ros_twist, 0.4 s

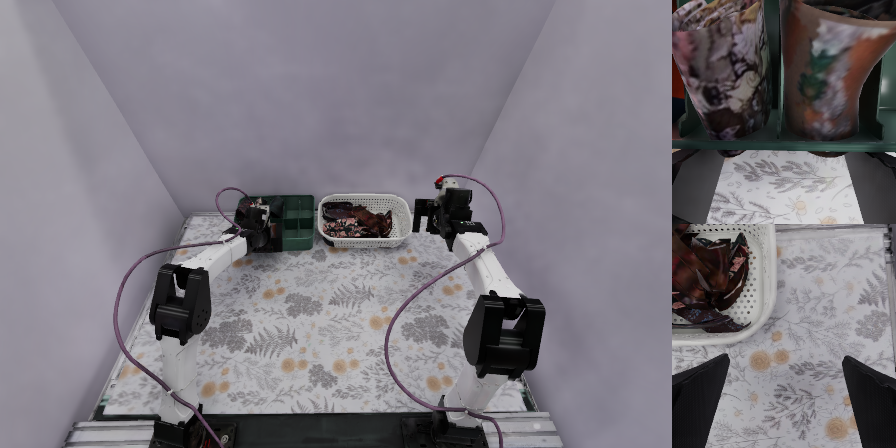R 522 -352 204, 82 -5 -56, -6 -100 0, 92. L 549 206 54, 65 3 -76, 3 -100 -1, 92. Camera -59 -36 854, 67 -2 -74, -2 -100 0

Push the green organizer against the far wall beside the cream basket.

right_twist: {linear: {x: 0.000, y: 0.000, z: 0.000}, angular: {x: 0.00, y: 0.00, z: 0.00}}
right_gripper: {position: 0.092}
left_twist: {linear: {x: -0.140, y: 0.035, z: 0.065}, angular: {x: 0.02, y: 0.03, z: 0.01}}
left_gripper: {position: 0.092}
